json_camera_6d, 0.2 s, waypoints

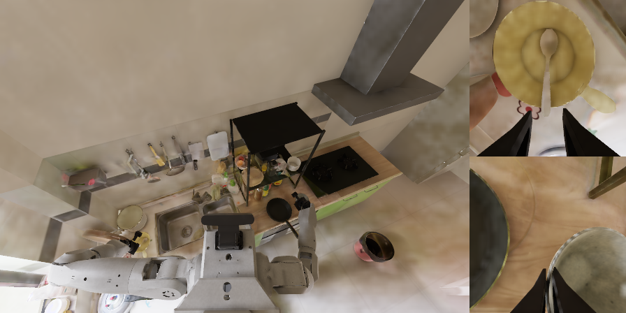R 530 388 1504, -3 10 99, 82 -57 8, 6. L -734 664 1300, -12 45 88, 91 41 -8, 32. Camera 1540, -3 -62 -79
{"right": {"position": [0.530, 0.388, 1.504], "rotation": [-0.571, -0.818, 0.065, 0.820, -0.567, 0.078], "gripper": 0.006}, "left": {"position": [-0.734, 0.664, 1.300], "rotation": [0.396, -0.794, 0.462, 0.910, 0.405, -0.083], "gripper": 0.032}}

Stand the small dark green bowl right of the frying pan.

{"right": {"position": [0.543, 0.386, 1.518], "rotation": [-0.593, -0.804, 0.046, 0.804, -0.588, 0.087], "gripper": 0.000}, "left": {"position": [-0.734, 0.664, 1.300], "rotation": [0.398, -0.787, 0.471, 0.909, 0.408, -0.088], "gripper": 0.032}}
